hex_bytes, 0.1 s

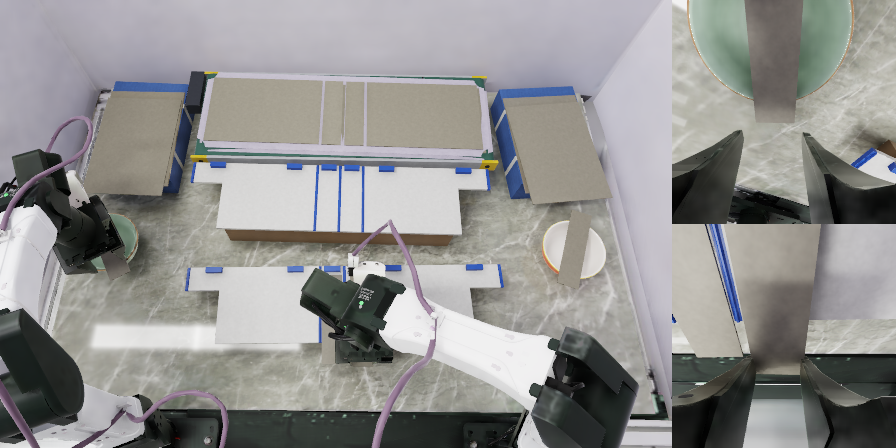R 43 830 132, 1 99 10, 100 -1 1, 38. L -408 803 293, -12 97 19, 87 1 50, 49. Camera 914, 0 91 41, 100 0 0

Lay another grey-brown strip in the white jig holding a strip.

8087EC8158107F77ECA577D98068957F87FD81A6F3
